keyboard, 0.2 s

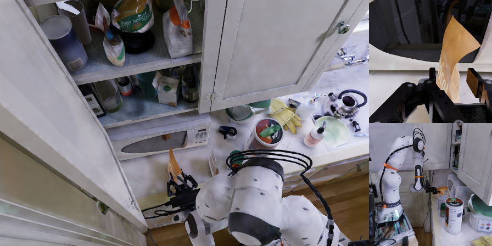R -38 1199 358, -35 21 91, 93 10 34, 43. Camera 1314, 0 89 45, 100 0 0

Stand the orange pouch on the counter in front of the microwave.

> x1
